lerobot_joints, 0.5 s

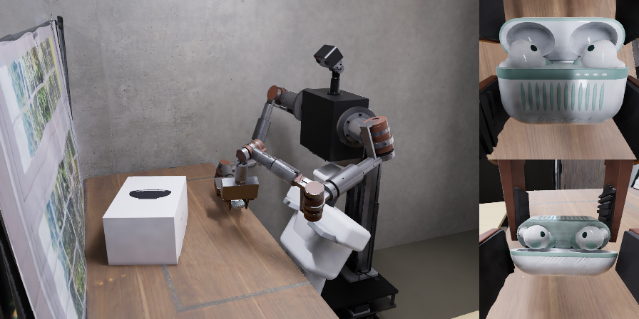R joints -64 96 74 -70 74 54 -74, 481 123 130, 15 96 -22, 99 -15 0, 61. L joints 19 65 -25 -84 -84 83 34, 489 169 127, -7 -38 -92, -98 18 0, 61. Camera 1037 1672 915, -33 -88 -34, -94 35 0
{"right_j1.pos": -64.4, "right_j2.pos": 95.5, "right_j3.pos": 73.6, "right_j4.pos": -70.1, "right_j5.pos": 74.3, "right_j6.pos": 54.3, "right_j7.pos": -74.4, "right_grip.pos": 85, "left_j1.pos": 18.6, "left_j2.pos": 65.3, "left_j3.pos": -24.9, "left_j4.pos": -83.7, "left_j5.pos": -84.5, "left_j6.pos": 83.5, "left_j7.pos": 33.9, "left_grip.pos": 85}

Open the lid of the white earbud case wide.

{"right_j1.pos": -64.8, "right_j2.pos": 95.4, "right_j3.pos": 73.2, "right_j4.pos": -68.1, "right_j5.pos": 78.0, "right_j6.pos": 53.0, "right_j7.pos": -78.0, "right_grip.pos": 82, "left_j1.pos": 18.2, "left_j2.pos": 65.6, "left_j3.pos": -25.0, "left_j4.pos": -84.2, "left_j5.pos": -84.0, "left_j6.pos": 83.6, "left_j7.pos": 32.6, "left_grip.pos": 69}
